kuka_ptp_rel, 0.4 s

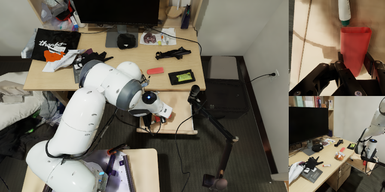R joints -35 51 -1 -123 51 193 -10, 353 -408 -50, 6 -29 -96, 97 23 0, 39. Camera -67 -272 1080, 45 -2 -89, -4 -100 0

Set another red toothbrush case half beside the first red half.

PTP_REL {A1 0.74, A2 -0.35, A3 -0.62, A4 -0.06, A5 0.40, A6 -0.46, A7 -0.04}
GRIP(0.6)
